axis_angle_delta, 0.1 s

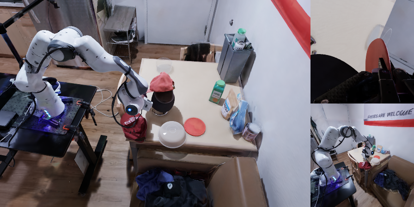R 594 215 207, 2 87 -49, -37 46 81, 2. Camera 825 -733 1253, -10 63 -77, 98 18 1

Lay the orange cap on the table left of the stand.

position: -0.2 0.1 0.2; rotation: -0.66 0.58 0.48 1.1; gripper: 0.0
